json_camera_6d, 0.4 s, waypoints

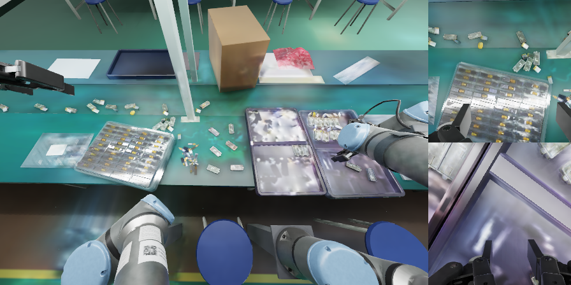R 560 64 629, 0 45 89, 82 -51 26, 39. L -371 -119 321, -2 -3 100, 100 0 2, 88. Camera 640, 0 -45 -89
{"right": {"position": [0.560, 0.064, 0.629], "rotation": [-0.576, -0.730, 0.367, 0.818, -0.515, 0.258], "gripper": 0.039}, "left": {"position": [-0.371, -0.119, 0.321], "rotation": [0.000, -1.000, -0.029, 1.000, 0.000, 0.016], "gripper": 0.088}}

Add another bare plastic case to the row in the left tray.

{"right": {"position": [0.673, 0.106, 0.611], "rotation": [-0.804, -0.530, 0.269, 0.594, -0.718, 0.363], "gripper": 0.039}, "left": {"position": [-0.371, -0.119, 0.321], "rotation": [0.000, -1.000, -0.029, 1.000, 0.000, 0.016], "gripper": 0.088}}
